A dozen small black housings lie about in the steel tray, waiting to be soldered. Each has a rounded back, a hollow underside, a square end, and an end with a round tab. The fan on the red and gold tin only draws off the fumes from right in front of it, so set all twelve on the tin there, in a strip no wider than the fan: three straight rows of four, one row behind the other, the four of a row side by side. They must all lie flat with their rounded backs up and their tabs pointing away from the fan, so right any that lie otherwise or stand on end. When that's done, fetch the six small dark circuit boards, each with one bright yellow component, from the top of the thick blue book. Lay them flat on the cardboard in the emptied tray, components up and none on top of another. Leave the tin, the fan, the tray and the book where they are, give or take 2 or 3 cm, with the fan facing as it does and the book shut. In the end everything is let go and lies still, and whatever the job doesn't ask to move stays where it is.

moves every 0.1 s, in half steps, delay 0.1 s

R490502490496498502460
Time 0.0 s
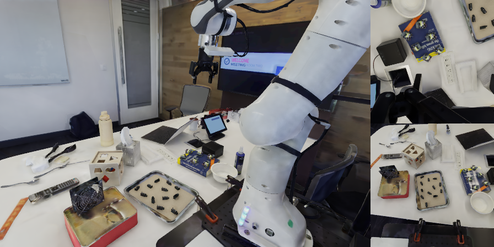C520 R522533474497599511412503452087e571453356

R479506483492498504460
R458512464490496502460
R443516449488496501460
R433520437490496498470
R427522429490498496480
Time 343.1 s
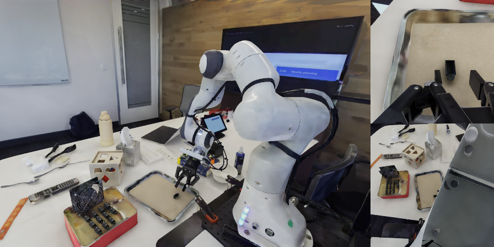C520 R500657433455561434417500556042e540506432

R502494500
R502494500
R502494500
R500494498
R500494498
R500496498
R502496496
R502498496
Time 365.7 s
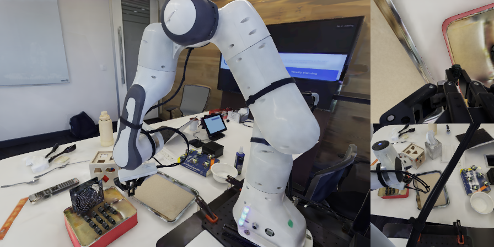C520 R449641399495600506416499446014e503481371

R469498429531460521490
R467504433529460523490
R467514443527458525490
R470524453527458525490
R477526473519470517490
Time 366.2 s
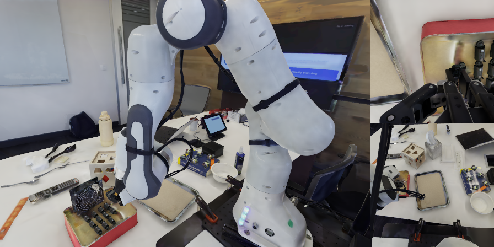C520 R445639386476595521432498427014e499483354

R479536489515478511490
R480540499508484508490
R478540505506488506490
R476540503504490504490
R474540499502490502490
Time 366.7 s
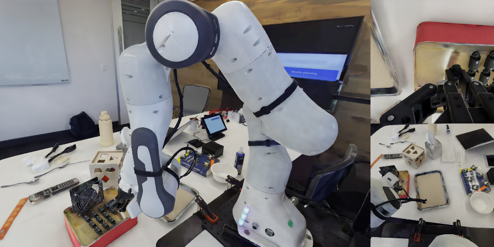C520 R446643384468592524438500422014e495490348

R472538497502492500490
R468538496500492500490
R466536496500494500490
R466532494500494500490
R466530494498494500490
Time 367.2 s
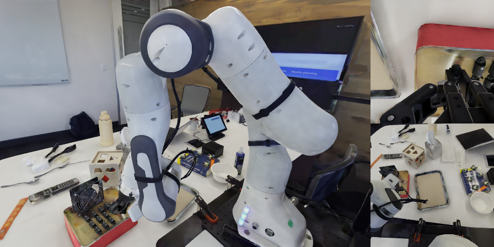C520 R446646385468591525439501421014e493494347

R470528493
R472524493
R474522493
R474522493
R474522493
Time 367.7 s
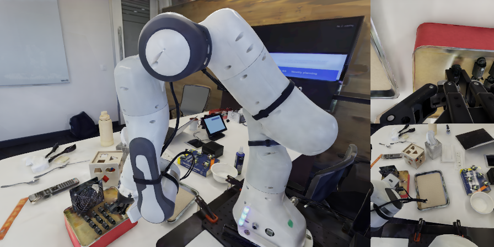C520 R445647385468591525439501421014e492495347

R476522493
R480520495
R486516495
R494510494
R498504494
